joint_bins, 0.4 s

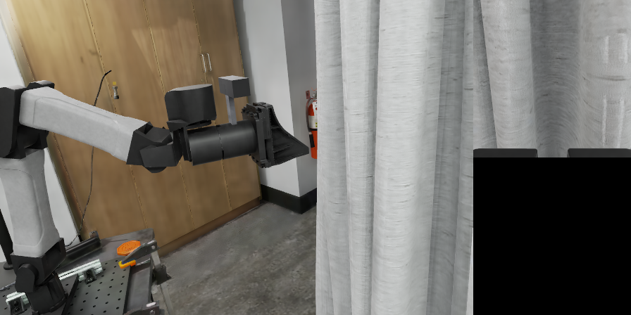R joints -19 101 73 26 -23 0, 536 -120 286, 100 6 -3, 6 -100 -1, 0. Camera 337 -624 469, 15 94 -31, 96 -21 -16

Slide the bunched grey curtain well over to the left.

133 148 153 123 133 128 0
